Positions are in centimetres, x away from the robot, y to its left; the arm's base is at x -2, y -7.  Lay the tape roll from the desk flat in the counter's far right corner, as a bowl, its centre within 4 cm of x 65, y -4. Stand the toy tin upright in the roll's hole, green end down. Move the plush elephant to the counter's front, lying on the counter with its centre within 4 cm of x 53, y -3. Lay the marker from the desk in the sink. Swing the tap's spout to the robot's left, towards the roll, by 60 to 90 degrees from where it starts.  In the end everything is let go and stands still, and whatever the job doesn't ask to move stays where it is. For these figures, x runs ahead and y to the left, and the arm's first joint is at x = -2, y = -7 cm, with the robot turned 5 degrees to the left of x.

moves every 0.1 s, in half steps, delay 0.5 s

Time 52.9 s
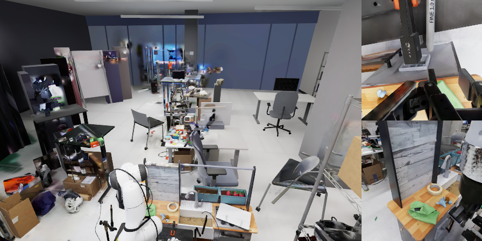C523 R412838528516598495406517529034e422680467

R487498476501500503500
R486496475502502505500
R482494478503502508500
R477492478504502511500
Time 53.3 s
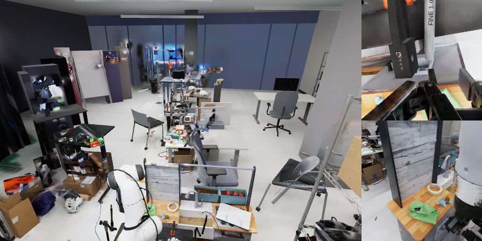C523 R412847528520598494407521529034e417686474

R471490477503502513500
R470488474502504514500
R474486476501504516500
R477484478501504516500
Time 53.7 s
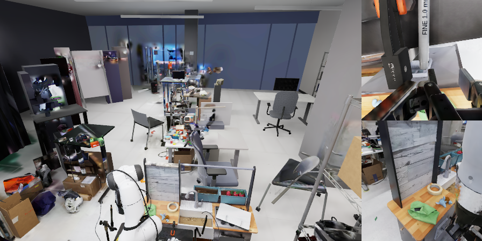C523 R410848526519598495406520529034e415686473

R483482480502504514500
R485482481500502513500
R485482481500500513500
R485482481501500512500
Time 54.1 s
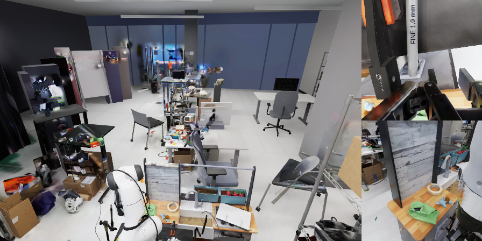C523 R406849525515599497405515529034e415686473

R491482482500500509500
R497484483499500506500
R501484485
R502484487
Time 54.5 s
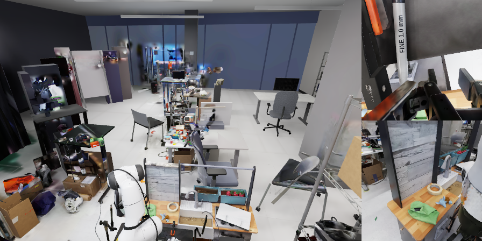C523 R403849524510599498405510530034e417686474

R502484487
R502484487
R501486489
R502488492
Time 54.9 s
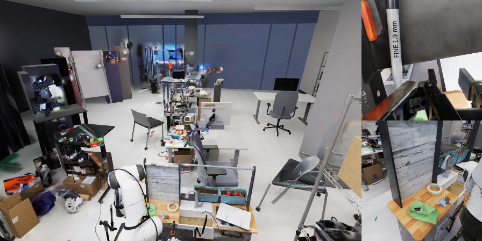C523 R401849523507600499405507530034e418685474

R501494494
hold
hold
R499504502
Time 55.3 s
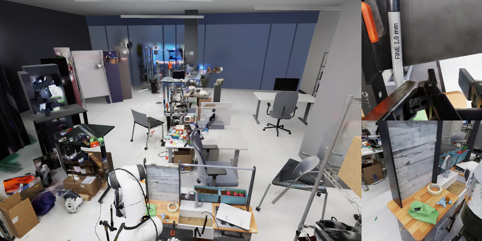C523 R401848523506600499405506530034e419685473

R499504502
R501504503
R501504503
R501504503
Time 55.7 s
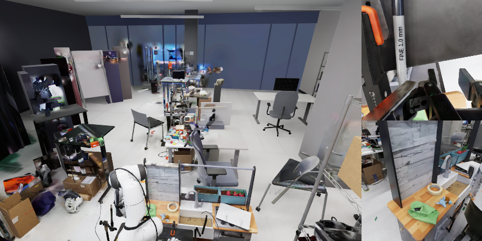C523 R402846521505600499405505530034e420683472

R501504503
R501504503
R499504502
R499504502
R501504503
R498504504
R498502504
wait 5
R506502510496504494500
R512504521495506487500
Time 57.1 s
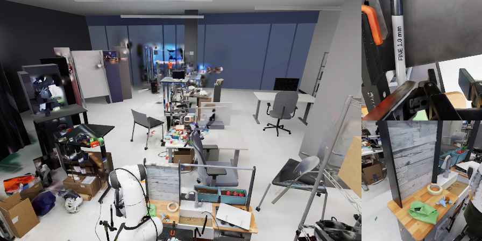C523 R401847522505600499405505530034e420684472

R515506532494508481500
R513508537493508479500
R515510537494508477500
R522510533494508475500
R530510521494506477500
R534508512495506479500
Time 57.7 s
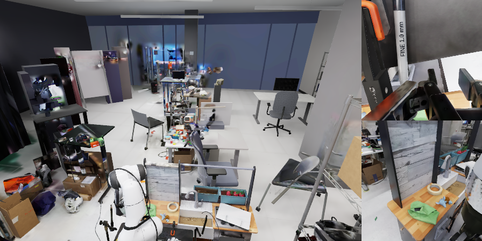C523 R403847523508600497405509531034e419684473

R528506507498504486500
R526502502500502487500
R524500496501502489500
R523498494501502489500
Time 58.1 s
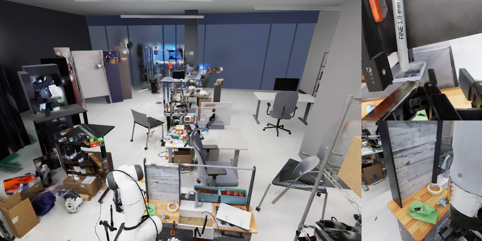C523 R405848528517598492408519534034e415686474

R524498492500502491500
R524498492500502491500
R525498490500502491500
R521498490500502491500
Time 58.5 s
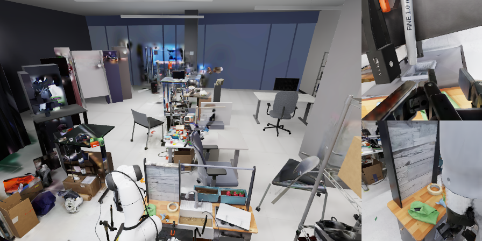C523 R409849529523597489410525536034e413688475

R516498490499500493500
R511498492501500494500
R508496493
R507496495
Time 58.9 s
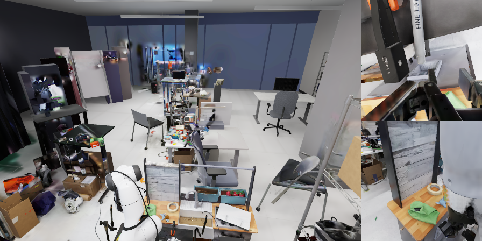C523 R411849528525596488411528536034e413688475

R507496495
R505498494
R504498495
R502498496
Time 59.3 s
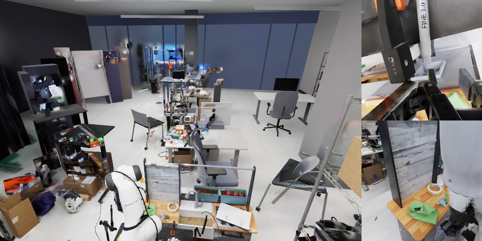C523 R413849528527596488412530537034e412688475

hold
hold
hold
hold
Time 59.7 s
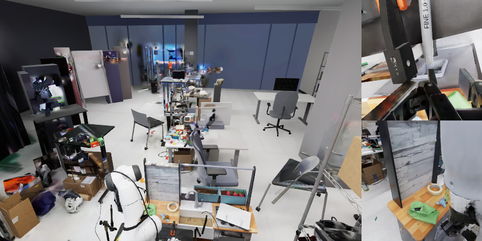C523 R413849527529595488412531537034e412688474

hold
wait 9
R500500496
R497500492
R496500489
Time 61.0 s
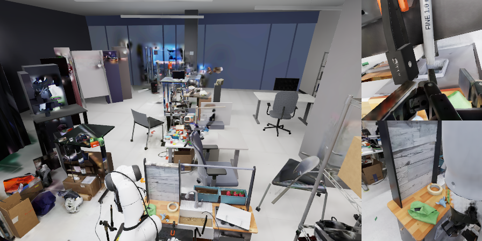C523 R414848527529595488412531537034e412688474

R495500487
R494500486
R491500487
R486500488504500506500
R480498490507500512500
R477498493509498518500
R473498491507498521500
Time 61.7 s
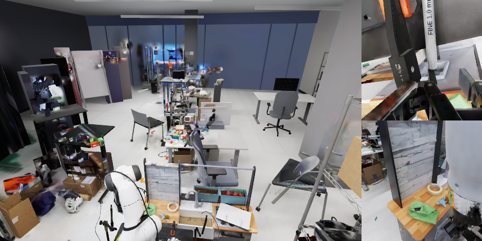C523 R414848525529595488412532536034e412688473

R473498491506498523500
R473496491506498523500
R477496493506498523500
R477496493507498521500
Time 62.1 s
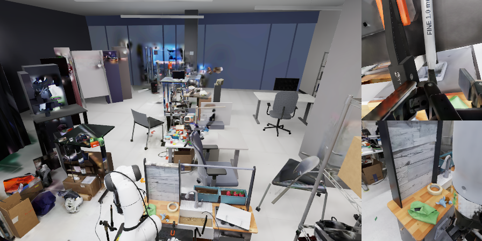C523 R412848524527596489412529536034e412687473

R482496496505498518500
R481496497505498518500
R480498499506498519500
R483498498505498516500
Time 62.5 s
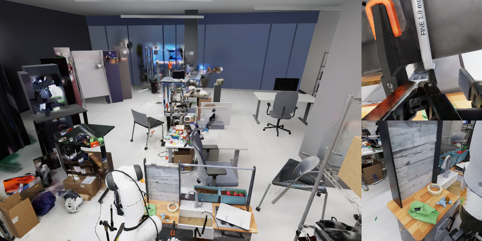C523 R408848522519598493409520536034e415685472

R491498500504498511500
R495498502503500508500
R496498505502500505500
R497500505
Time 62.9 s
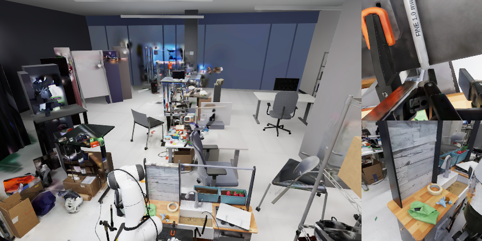C523 R405847521511599496407512536034e418684472

R497500505
R497500505
R498502504
hold
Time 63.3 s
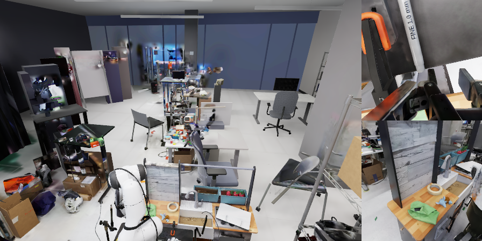C523 R404847520507600498407508535034e420683472

hold
hold
hold
hold
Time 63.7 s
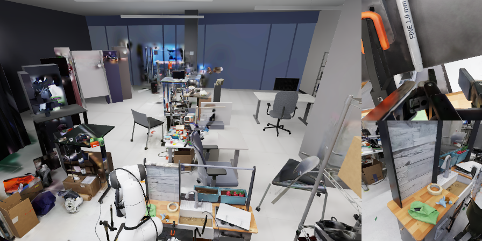C523 R404847521506600498407506536034e420683472

R499482502
R499462502
R506454487499490497500
R516454472498484495500
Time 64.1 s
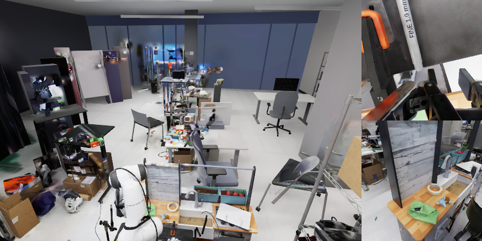C523 R404847521505600498407505535034e420683472

R522460464496480494500
R526472461497480492491
R524480465495480491491
R522486469497482492493
R518488473497484492500
R518490478497486492500
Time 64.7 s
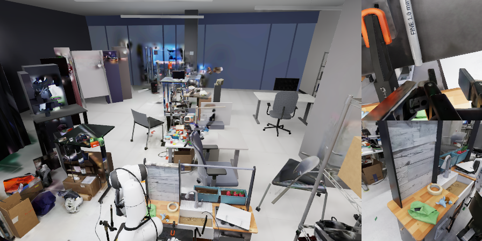C523 R404843520505600499405505532034e422681469

R516490481497486492500
R516490481498486495500
R514490485498490495500
R512490490498492495500
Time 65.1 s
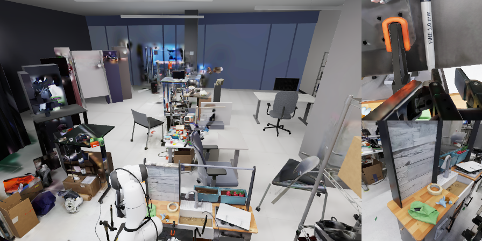C523 R406841516507600499403507523025e424678465

R508490497500496496500
R506490501
R506490501
R506492501
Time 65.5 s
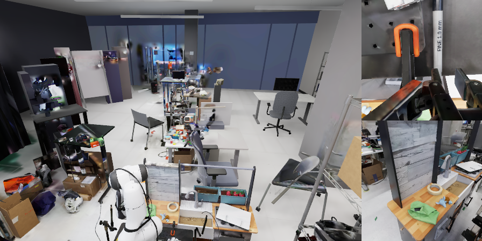C523 R408841513508600499402509517025e424677464

R505492498
R501494498
R501496498
hold
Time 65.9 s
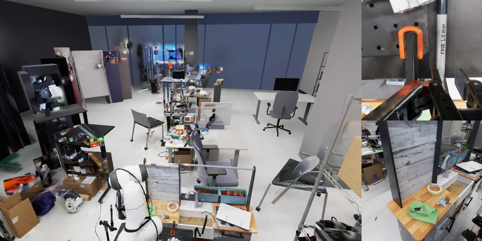C523 R408841512509600499402509516025e424677463

hold
hold
hold
R500508500
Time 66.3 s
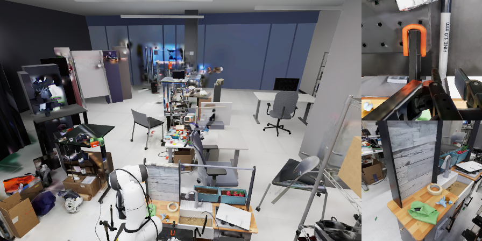C523 R409840512510599499402510514025e424676462

R500514500
R502520501
R501526503
R501530503
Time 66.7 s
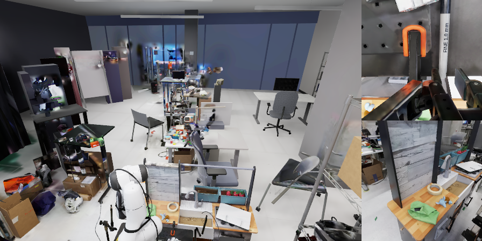C523 R409839512511599499402511515025e425676462

R499530506
R497532510
R496534512
R496530513
R496528513
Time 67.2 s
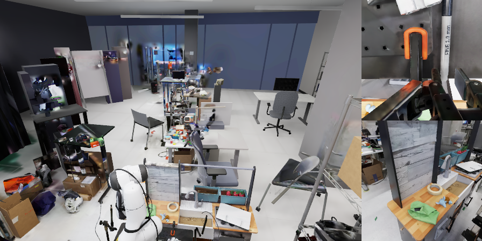C523 R410840511511599498402511515025e424676462

R497524516
R495522515
R495520515
R495520515
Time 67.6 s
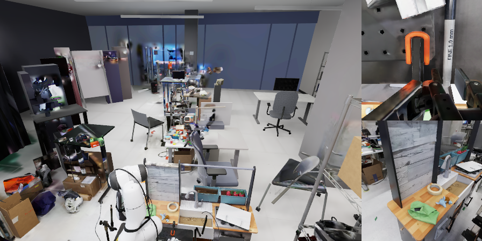C523 R410842510511599498402512515025e423678464

R495518515
R495518515504498502474
R495516515504498502474
R495516515504500502478
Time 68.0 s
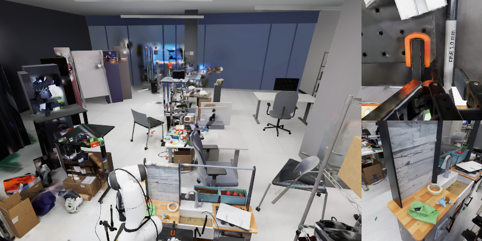C523 R410844510511599497402512515025e422678465

R498516513502500501488
R497514510500500500494
R501518507
R500518504
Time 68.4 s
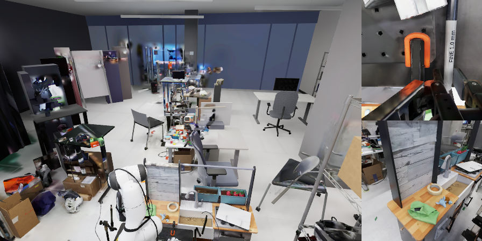C523 R410844510511599498402511515016e422679466

R500518504
R500500500
hold
hold
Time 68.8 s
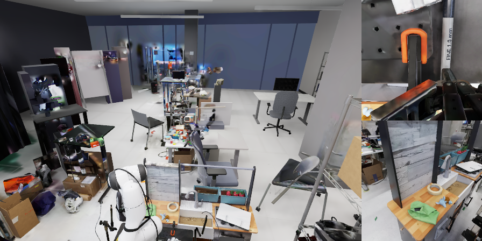C523 R410844512511599499402511515000e422679466

hold
R500498500500500500516
R499498502500500500516
R499498502500500500520
R499498502500500500510
R499498502500500500510
R499496502
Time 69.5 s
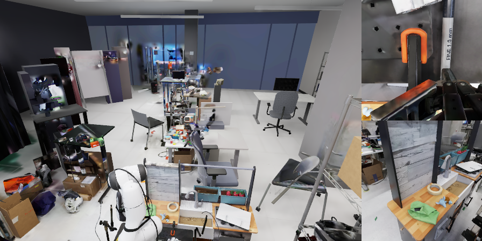C523 R410844512511599499402511515001e422679466

hold
hold
R500502500
R503506499
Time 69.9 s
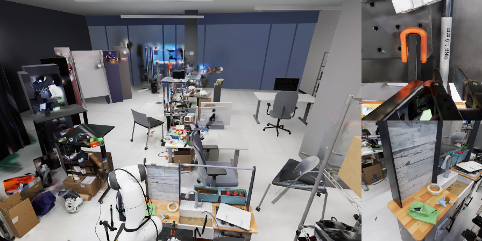C523 R410844512511599499402511515023e422679466

R503510499
R503516499
R503520499
R502522501
R501518503
R498516504
R498512504
R498510504
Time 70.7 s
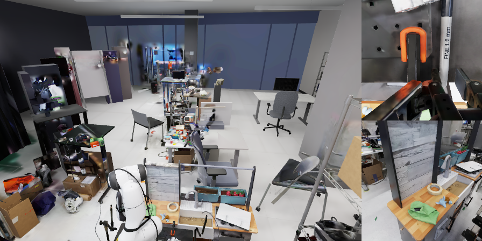C523 R410844512511599499402511515026e422679466

R498508504
R498508504
R498508504
R499506502
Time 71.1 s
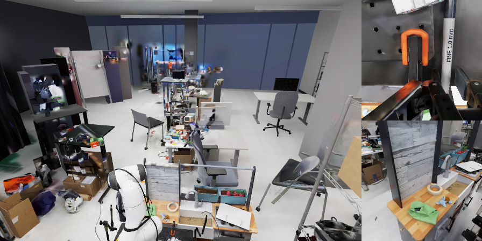C523 R410846511511599498402511515026e421680467

R499504502
R500504500
R502504501
R502504501500500504500
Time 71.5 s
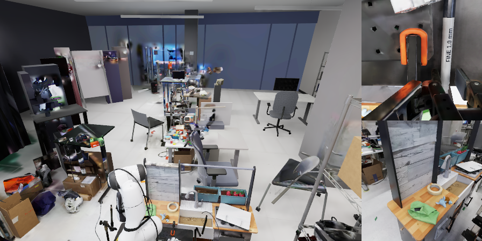C523 R410846512511599499402511515026e421680468

R502504501500500509500
R503504499500500509495
R504504497500498509495
R500500500500500500500
R500500500
hold
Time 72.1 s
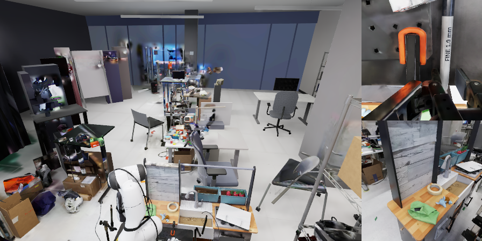C523 R410846512510600499402510515026e421681468

hold
R498500499498500499479
R498500499498500499479
R499500497498500499482
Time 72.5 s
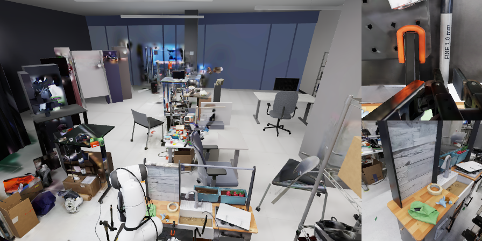C523 R410846513507600500402507516021e422681469

R500500496498498499489
R500500496498498499489
R500500496498498499489
R500500496
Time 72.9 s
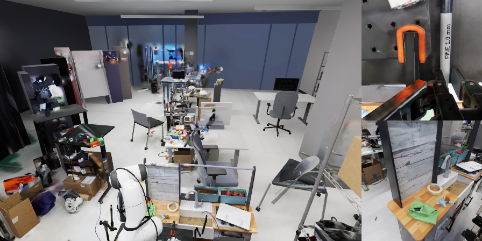C523 R409846513507600500402507516014e422681469

R500500496
R500500496
R502500496
R502500496
R502500496
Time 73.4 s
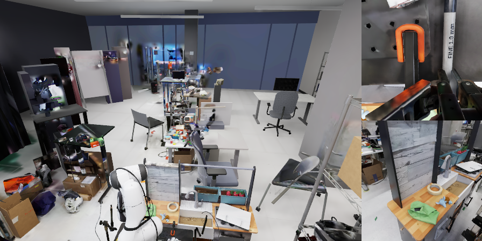C523 R409846513507600500402507517010e422681469

R502500496
R502500496
R502500496
hold
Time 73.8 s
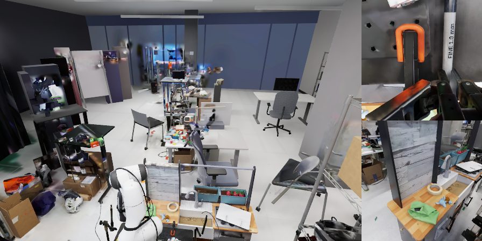C523 R409846513508600500402508516010e422681469

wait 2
R494470499
R487440503
R483394512502498501490
R480352526504496502490
R511364537505486504490
R544390542506476505490
R574426541505470504490
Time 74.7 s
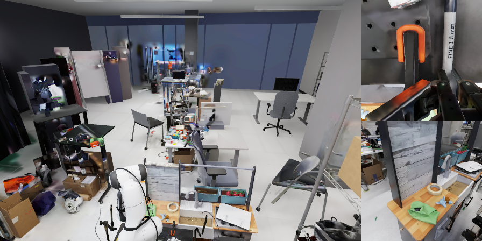C523 R409846513509600499402509516010e423680468

R594460540505468504490
R601478539503468504490
R600486541504466502490
R571486533505474503490
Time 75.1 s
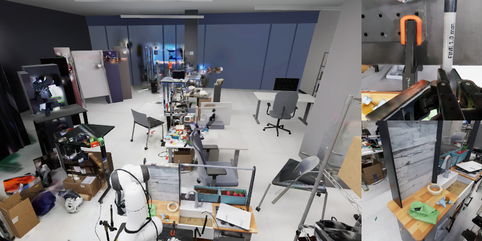C523 R408832516510600498401510511010e428674458

R566488537507474504490
R570490543507472504490
R584490552507468504490
R568492547507476504490
